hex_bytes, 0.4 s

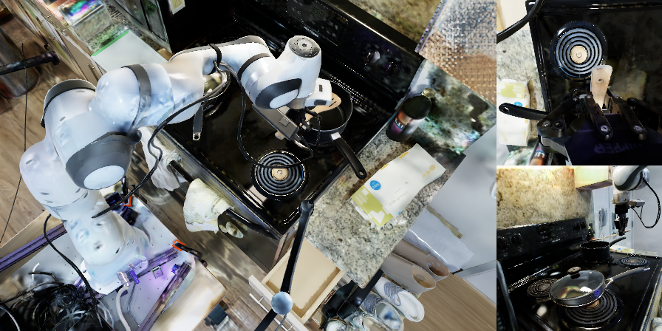R 122 952 554, 1 100 -2, -68 2 73, 25. Camera 1190, 0 91 42, 100 0 0

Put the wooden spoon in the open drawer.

A877F17AE85071E7DFFFF
